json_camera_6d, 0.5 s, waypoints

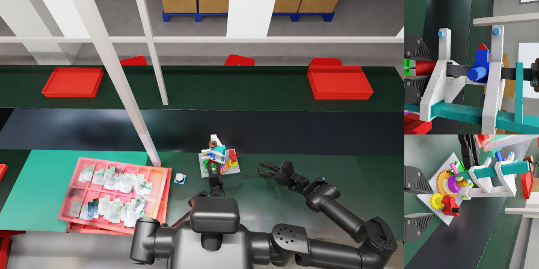R 316 179 1222, -62 -19 76, 67 -64 38, 31. L 62 161 1313, -9 -67 74, 99 -12 1, 24. Camera 1319, -2 -53 -85
{"right": {"position": [0.316, 0.179, 1.222], "rotation": [-0.414, -0.748, -0.519, 0.669, -0.636, 0.385], "gripper": 0.031}, "left": {"position": [0.062, 0.161, 1.313], "rotation": [-0.079, -0.737, -0.671, 0.993, -0.119, 0.014], "gripper": 0.024}}

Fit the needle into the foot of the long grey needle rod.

{"right": {"position": [0.315, 0.178, 1.222], "rotation": [-0.423, -0.742, -0.520, 0.661, -0.646, 0.383], "gripper": 0.033}, "left": {"position": [0.062, 0.170, 1.324], "rotation": [-0.062, -0.754, -0.654, 0.994, -0.105, 0.026], "gripper": 0.000}}
